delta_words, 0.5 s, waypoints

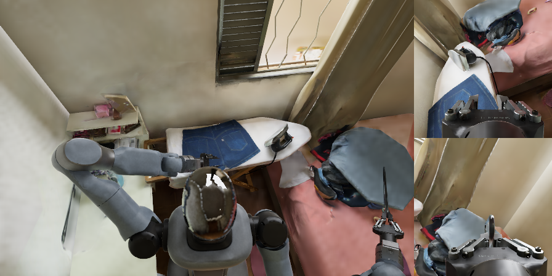R 740 929 255, 51 26 82, 80 -48 -34, 7. L 59 1004 519, 70 61 36, 3 49 -87, 34. Camera 1485, 0 83 55, 100 0 0

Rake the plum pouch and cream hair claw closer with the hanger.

R right 16 down 8 near 17 tipnear 2 cw 3 close 7 L right 0 open 1
